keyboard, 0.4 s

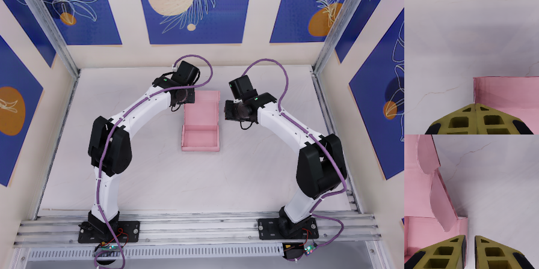R 108 811 573, -20 85 50, 98 22 1, 10. L -80 800 653, 0 79 61, 100 1 -1, 0. Camera 955, 0 86 51, 100 0 0

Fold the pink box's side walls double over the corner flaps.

R> a4 f31 s38 k9 q3 j13 x10 L> x1
